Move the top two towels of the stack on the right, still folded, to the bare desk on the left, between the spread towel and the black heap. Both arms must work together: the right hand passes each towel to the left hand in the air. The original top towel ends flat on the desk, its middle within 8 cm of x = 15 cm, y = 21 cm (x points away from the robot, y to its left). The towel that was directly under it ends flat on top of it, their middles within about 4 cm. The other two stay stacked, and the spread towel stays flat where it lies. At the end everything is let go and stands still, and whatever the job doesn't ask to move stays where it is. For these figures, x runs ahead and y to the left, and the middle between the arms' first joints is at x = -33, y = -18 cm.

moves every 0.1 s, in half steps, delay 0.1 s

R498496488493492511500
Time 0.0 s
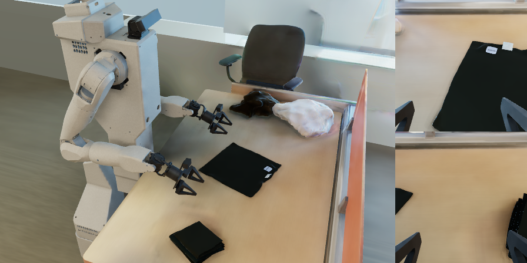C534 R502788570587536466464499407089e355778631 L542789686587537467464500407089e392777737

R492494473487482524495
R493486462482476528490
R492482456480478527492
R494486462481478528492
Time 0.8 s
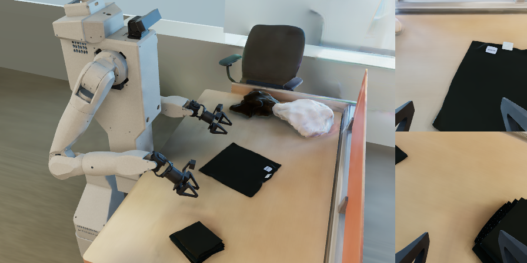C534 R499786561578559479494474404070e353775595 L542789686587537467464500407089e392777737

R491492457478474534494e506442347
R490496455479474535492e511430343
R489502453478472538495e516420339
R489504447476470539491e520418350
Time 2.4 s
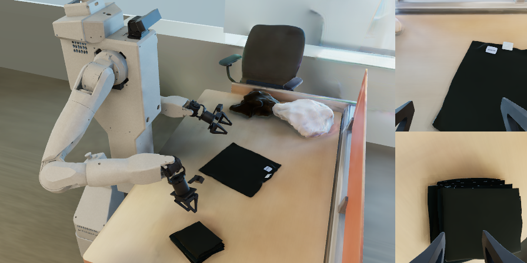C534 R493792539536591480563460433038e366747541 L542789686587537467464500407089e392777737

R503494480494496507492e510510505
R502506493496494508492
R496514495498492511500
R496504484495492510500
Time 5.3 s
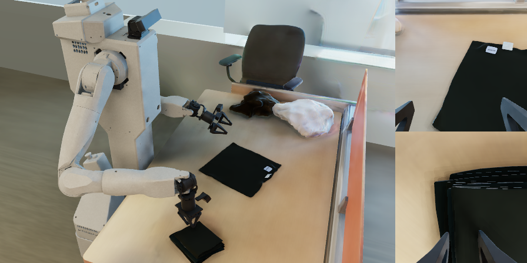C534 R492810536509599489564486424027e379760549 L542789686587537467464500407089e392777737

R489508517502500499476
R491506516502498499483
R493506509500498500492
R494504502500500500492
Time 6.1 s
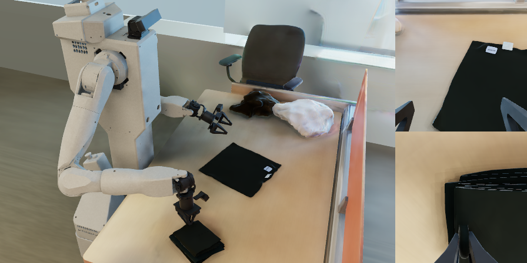C534 R490810538509599490564486425009e378762552 L542789686587537467464500407089e392777737

R512448487502486495492
R518428479500484494492
R515444482498488494492
R515444482500488494492
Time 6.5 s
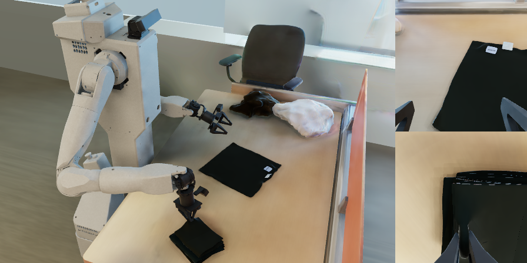C534 R492802536512599492570486430009e378759548 L542789686587537467464500407089e392777737

R515438484502484495492
R517428481502482493492 Le504500511
R516444479497488492492e502460459 Le505500513
R513446484500488494492e502452452
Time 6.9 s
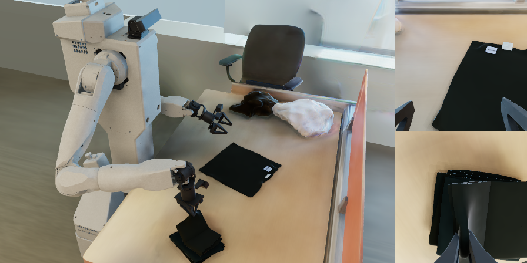C534 R495790534517598496577484438009e379755544 L542789685587537467464500407089e392777738

R513438489501482496492
R518424485500480494492
R526416490500478489492e511446454
R526420501503476490492e508438452
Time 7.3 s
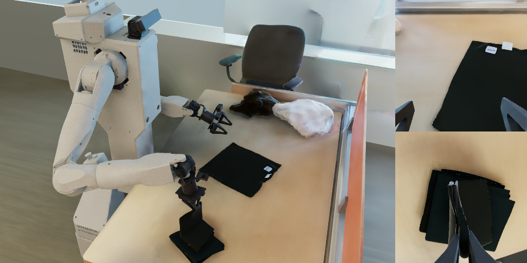C534 R498779532521598500583482447009e380747537 L542789686587537467464500407089e392777738

R518430496499478492492
R522432507498476490492
R526438531503472490492e516462473
R518458527502480493492e509456471
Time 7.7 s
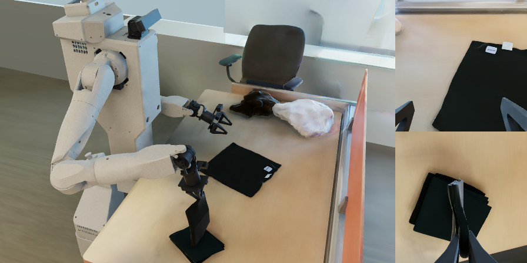C534 R502767534526596506589478461009e382739530 L542789686587537467464500407089e392777739

R517460524499484492492 L489496474500510494500
R522462537499480492492 L476492447500522487500
R525472563503476490492e522490490 L468492435499528485500
R525478574505476490492e520488491 L468496441502526487500
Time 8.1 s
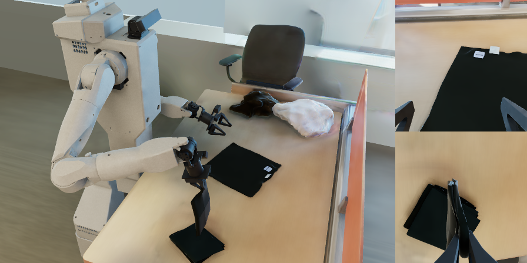C534 R506760542530595511593474474009e385735527 L540787678585532459456501410089e393776742

R520484565502478493492 L471494443502522487500
R521486563501480491492 L469492439500520489500
R523488568501480491492 L470494441500524487500
R519496576504480492492e527506503 L472492440500530483500
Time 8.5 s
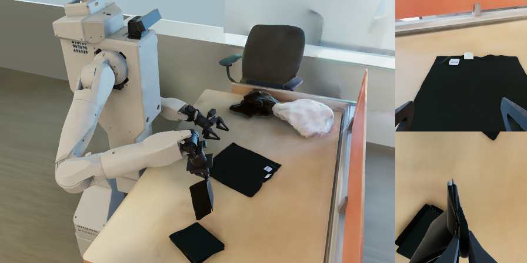C534 R509758555532593518595470487009e389735527 L533785666580524446443505418089e394776747

R520496573504480492492e526504501 L474492441501532480500
R522488566501482491492 L476490441501530480500
R523486564501482491492 L473488437499530481495
R522490573503480490492 L473490437500528483495
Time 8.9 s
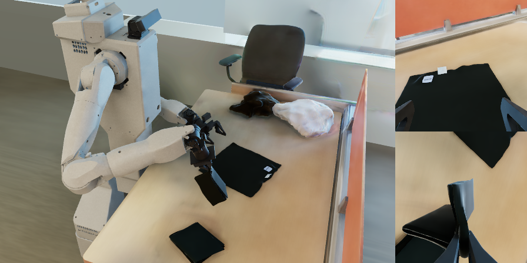C534 R512758569533591524594466499009e394738528 L527783653569514429428513432088e399776753

R519496574504480492492 L474490439500528483500
R520494572504482492492e533512509 L473490437500528483500
R519492563501484491492e534506505 L483492453499520485500
R518490555501484491492 L490494467500514489500
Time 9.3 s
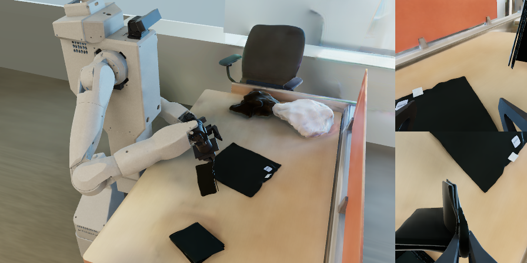C534 R515759584533589531592463511009e400742531 L521781641556507418418520446084e406777755

R516488545502486493492 L491496476502512493500
R516492543502490493492 L489496474502512493500
R511496536501492496492 L490494474499512492500
R510496533501492497492 L490496474499512492500
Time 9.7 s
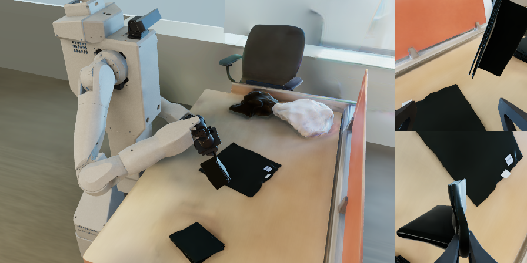C534 R518758592534588534589459518009e405744533 L519780636550504413415524453084e410778755

R511494530501492496492e519498499 L491496476502512493500
R510494528501492496492e516496498 L491496476502510493500
R505494515501494497492 L494496483500506494500
R507494512501496497492 L493498486501506496500
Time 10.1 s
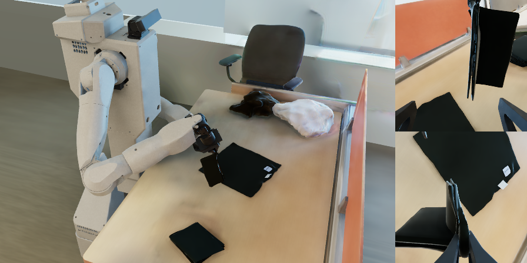C534 R519759598533587536588458522009e408745534 L517779631544502410413528458084e414779755

R505496515501496497492 L493500486501508496500
R507496519501494496492 L491498482501508496500
R504496511 L498498490501504496500
R504498511
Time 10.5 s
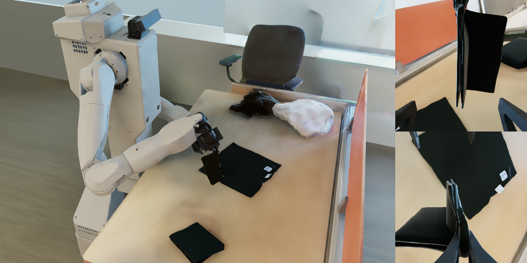C534 R520758600533586538586456524009e409746535 L515779628540500408413530462084e415780754

R507498512499498498492
R505498515e512494498
R505496513499496498492e509492495
R507494506
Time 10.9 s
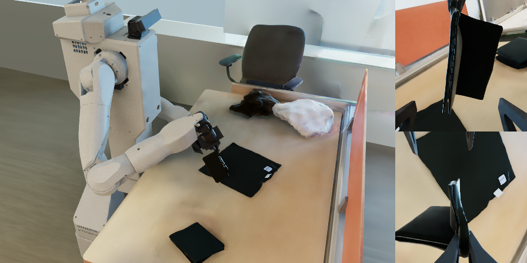C534 R520759603533586539586456526009e411746535 L515779628540500408413530462084e416780754

R504494501
R503496501
hold
hold
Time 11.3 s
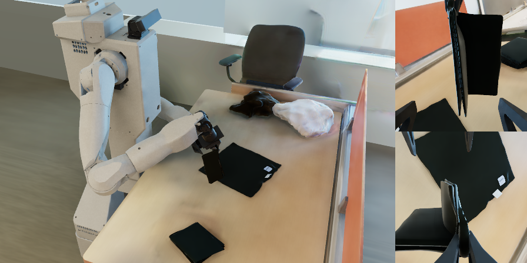C534 R521758604533586539585455527009e412745535 L515779628540500408413531462084e416780754

hold
hold
hold
hold
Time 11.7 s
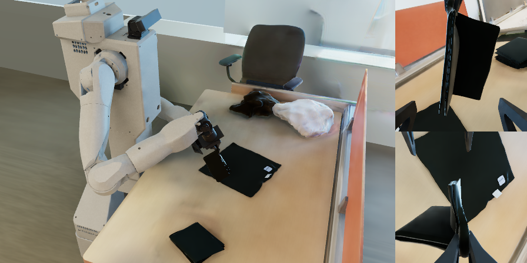C534 R521758604533586538585455527009e412745535 L515779628540500408413531462084e416780754

hold
hold
hold
hold
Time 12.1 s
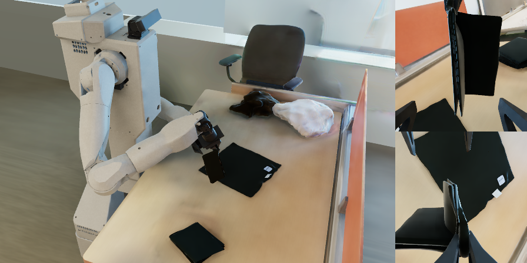C534 R521758604533586538585455527009e412745535 L515779628540500408413531462084e416780754

hold
hold
hold
hold
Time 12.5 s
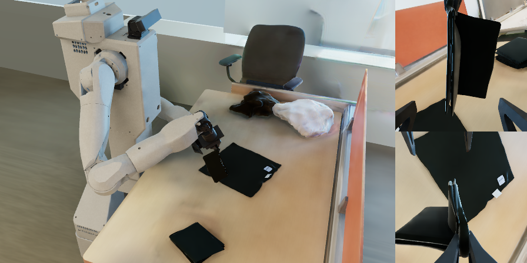C534 R521758604533586538585455527009e412745535 L515779628540500408413531462084e416780754

hold
hold
hold
hold
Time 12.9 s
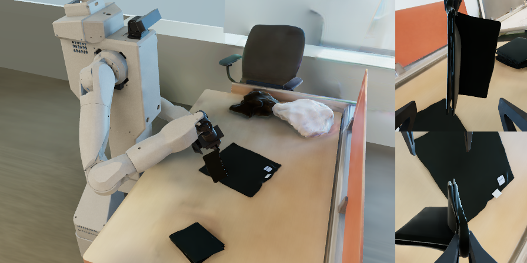C534 R521758604533586538585455527009e412745535 L515779628540500408413531462084e416780754

hold
hold
hold
hold
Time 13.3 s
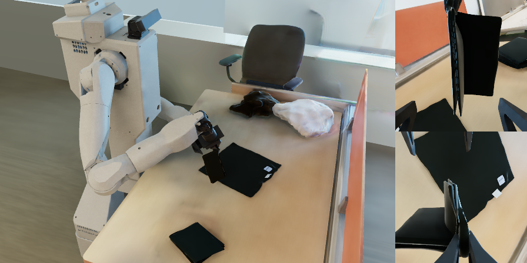C534 R521758604533586538585455527009e412745535 L515779628540500408413531462084e416780754

hold
hold
hold
hold
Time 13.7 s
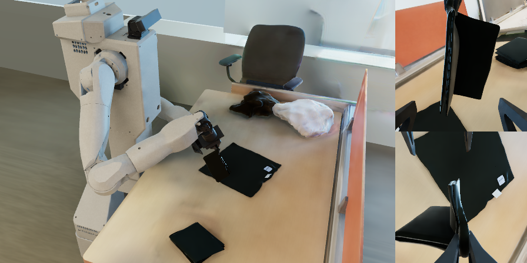C534 R521758604533586538585455527009e412745535 L515779628540500408413531462084e416780754

hold
hold
hold
hold
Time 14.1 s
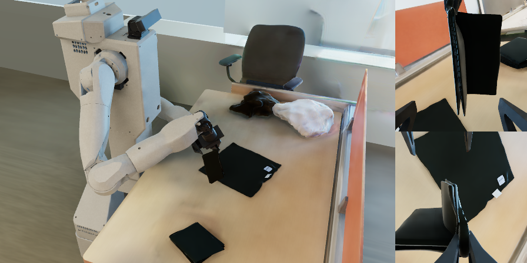C534 R521758604533586538585455527009e412745535 L515779628540500408413531462084e416780754

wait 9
L508500482501504497500
L519498465502508495500
L524494461502506495500
L524488468501504496500
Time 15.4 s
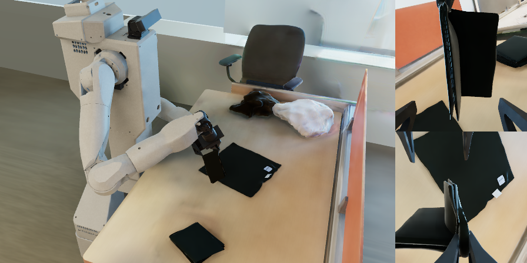C534 R521758604533586538585455527009e412745535 L517780624536501407412533466084e420781752

L517492470499504496494
L512500470501504497494
L513500472502500499493
L510496475
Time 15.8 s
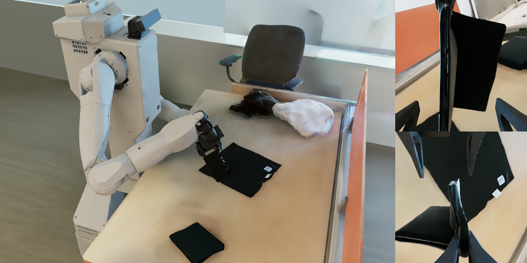C534 R521758604533586538585455527009e412745535 L520779619534501406412535468078e425783748

L508498480
L506500483
L507498485
L506498483
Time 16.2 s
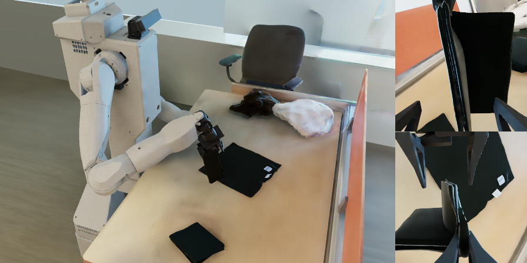C534 R521758604533586538585455527009e412745535 L521779615534501406412535469075e427784745

L506498483
L506500487498500501460
L503498490498500501460
L502500495500500500460
